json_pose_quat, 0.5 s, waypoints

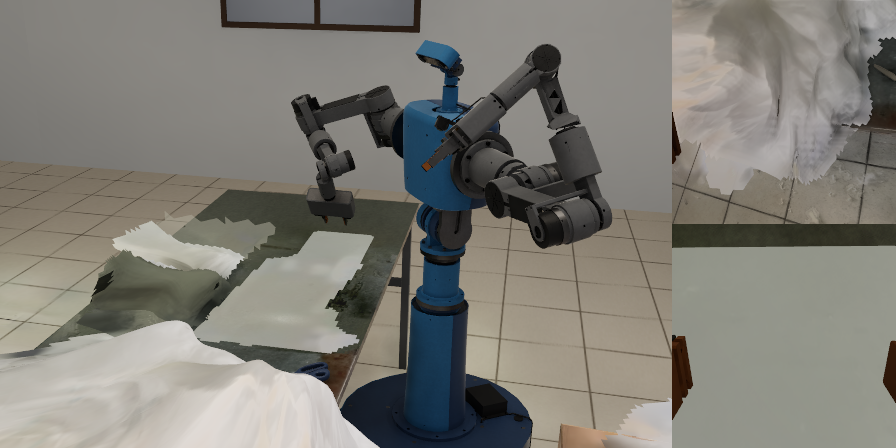R 164 -403 83, -35 -56 -75, -83 55 -2, 57. L 302 498 520, 79 -1 -62, -30 -88 -37, 68. Camera 947 1737 904, -32 -88 -34, -94 34 0
{"right": {"position": [0.164, -0.403, 0.083], "rotation": [0.304, 0.441, -0.826, 0.176], "gripper": 0.057}, "left": {"position": [0.302, 0.498, 0.520], "rotation": [0.103, -0.872, 0.220, -0.426], "gripper": 0.068}}

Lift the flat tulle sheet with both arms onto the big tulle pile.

{"right": {"position": [0.088, -0.360, 0.042], "rotation": [0.321, 0.443, -0.815, 0.194], "gripper": 0.055}, "left": {"position": [0.303, 0.497, 0.519], "rotation": [0.103, -0.872, 0.221, -0.425]}}
